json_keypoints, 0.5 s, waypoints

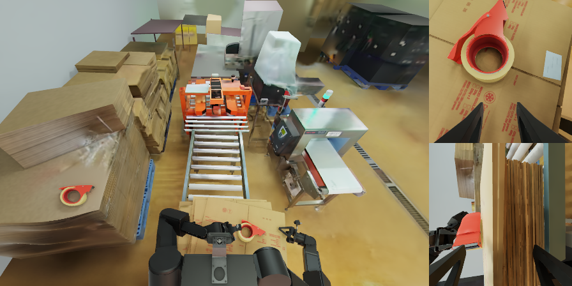R 235 -424 973, 45 87 -21, -1 -23 -97, 77. L 188 -104 1083, 7 -61 -79, -99 -14 3, 39. Camera -73 45 2155, 67 -4 -74, -2 -100 3
{"right": {"points": [181.2, -527.8, 997.9, 235.7, -412.5, 1020.5, 234.8, -434.6, 925.7]}, "left": {"points": [180.2, -31.0, 1177.4, 158.8, -108.4, 1083.5, 217.3, -100.1, 1081.9]}}

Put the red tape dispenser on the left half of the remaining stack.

{"right": {"points": [181.4, -528.0, 998.0, 235.8, -412.7, 1020.6, 235.0, -434.8, 925.8]}, "left": {"points": [179.7, -52.8, 1178.9, 151.2, -127.7, 1083.9, 215.9, -124.1, 1083.7]}}
